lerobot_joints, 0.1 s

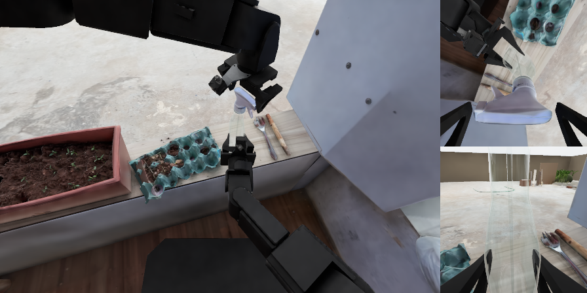R joints -5 -3 37 -70 -12 -37 -13, 569 -37 92, 100 -2 -8, -3 -100 0, 47. L joints 91 -4 -113 79 -74 -21 66, 575 -46 264, -1 -1 -100, 77 64 -1, 99. Torso joints 140. Base. Camera 218 25 624, 51 -1 -86, 0 -100 1
{"right_j1.pos": -4.9, "right_j2.pos": -2.6, "right_j3.pos": 37.0, "right_j4.pos": -70.3, "right_j5.pos": -12.2, "right_j6.pos": -36.9, "right_j7.pos": -13.4, "right_grip.pos": 47, "left_j1.pos": 91.2, "left_j2.pos": -4.2, "left_j3.pos": -113.0, "left_j4.pos": 78.9, "left_j5.pos": -74.3, "left_j6.pos": -21.2, "left_j7.pos": 65.8, "left_grip.pos": 99, "t1.pos": 140.0, "forward.pos": 0.0, "left.pos": 0.0, "turn_left.pos": 0.0}

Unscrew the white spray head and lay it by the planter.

{"right_j1.pos": -4.9, "right_j2.pos": -2.6, "right_j3.pos": 37.0, "right_j4.pos": -70.3, "right_j5.pos": -12.2, "right_j6.pos": -36.8, "right_j7.pos": -13.4, "right_grip.pos": 4, "left_j1.pos": 91.2, "left_j2.pos": -4.2, "left_j3.pos": -113.0, "left_j4.pos": 78.9, "left_j5.pos": -74.3, "left_j6.pos": -21.2, "left_j7.pos": 65.8, "left_grip.pos": 99, "t1.pos": 140.0, "forward.pos": 0.0, "left.pos": 0.0, "turn_left.pos": 0.0}
